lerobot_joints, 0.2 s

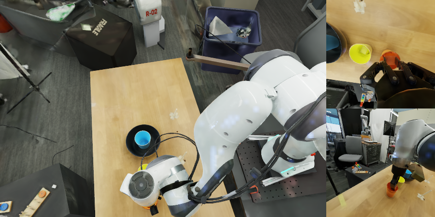R joints -4 34 15 -115 -17 146 7, 585 111 93, -2 -2 -100, -27 96 -1, 36. Camera 546 222 1006, -6 -50 -86, -99 11 0
{"j1.pos": -4.0, "j2.pos": 34.0, "j3.pos": 14.6, "j4.pos": -114.6, "j5.pos": -16.6, "j6.pos": 145.6, "j7.pos": 6.8, "grip.pos": 41}

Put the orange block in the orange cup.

{"j1.pos": -3.9, "j2.pos": 36.2, "j3.pos": 14.3, "j4.pos": -113.6, "j5.pos": -17.0, "j6.pos": 148.1, "j7.pos": 6.9, "grip.pos": 0}
